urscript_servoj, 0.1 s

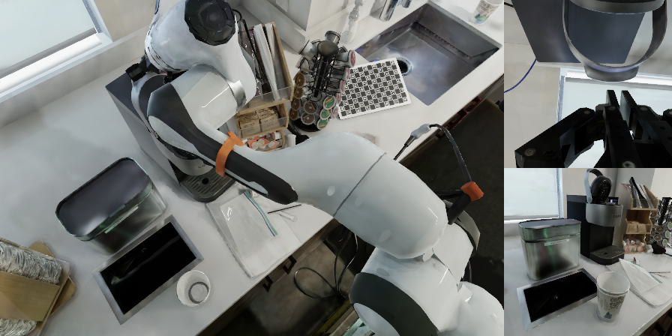R joints 1 17 6 -73 -1 136 -1, 808 74 488, 70 8 -71, -11 99 0, 6. Camera 262 240 1015, 34 -30 -89, -65 -76 0
servoj([0.0113, 0.2956, 0.1007, -1.2792, -0.0248, 2.3685, -0.0209])
rq_move(236)

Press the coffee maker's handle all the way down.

servoj([0.0248, 0.4915, 0.1066, -1.0168, -0.0430, 2.3517, -0.0231])
rq_move(235)
